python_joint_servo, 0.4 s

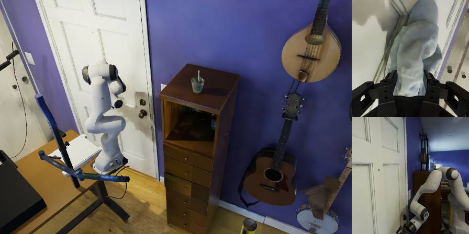R joints 45 17 2 -137 150 130 -55, -506 371 -436, -91 31 -28, -20 -91 -37, 44. Camera 1179 -681 856, -50 59 -64, 77 64 -1
arm.servo_j([0.789, 0.293, 0.036, -2.391, 2.611, 2.268, -0.959])
arm.gripper.move(0.044)

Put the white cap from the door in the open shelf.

arm.servo_j([0.796, 0.236, 0.044, -2.427, 2.631, 2.290, -0.958])
arm.gripper.move(0.004)
